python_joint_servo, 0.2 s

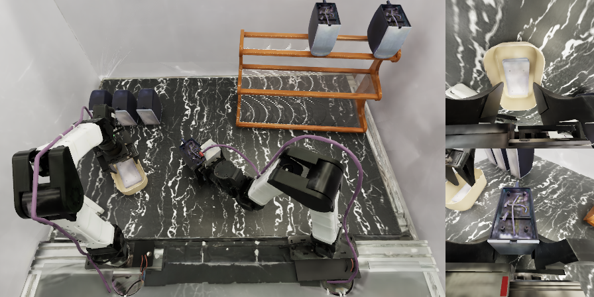R joints 59 110 36 59 18 5, 279 58 55, 74 62 -25, 65 -76 1, 61. L joints 4 96 58 -40 -6 -22, 299 330 41, 22 12 -97, 47 -88 0, 70. Camera -139 -20 849, 51 0 -86, -4 -100 -2
right.servo_j([1.023, 1.921, 0.629, 1.021, 0.317, 0.084])
right.gripper.move(0.061)
left.servo_j([0.076, 1.668, 1.014, -0.694, -0.099, -0.388])
left.gripper.move(0.070)

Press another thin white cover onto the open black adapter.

right.servo_j([1.023, 1.918, 0.629, 1.004, 0.313, 0.085])
right.gripper.move(0.040)
left.servo_j([0.082, 1.678, 0.974, -0.654, -0.090, -0.382])
left.gripper.move(0.069)
